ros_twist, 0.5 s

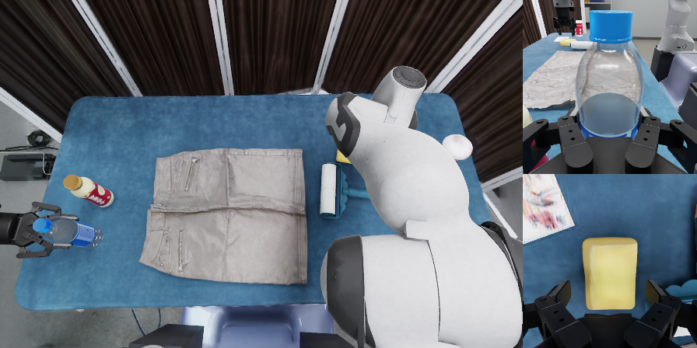R 656 -306 62, 0 -1 -100, -98 18 0, 85. L 339 471 136, 4 -94 -35, -100 -5 1, 56. Camera 256 -17 861, 34 1 -94, 5 -100 1

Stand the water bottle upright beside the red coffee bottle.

right_twist: {linear: {x: 0.002, y: -0.001, z: -0.002}, angular: {x: -0.01, y: 0.00, z: 0.00}}
right_gripper: {position: 0.085}
left_twist: {linear: {x: -0.001, y: 0.000, z: 0.001}, angular: {x: 0.00, y: -0.01, z: 0.00}}
left_gripper: {position: 0.017}
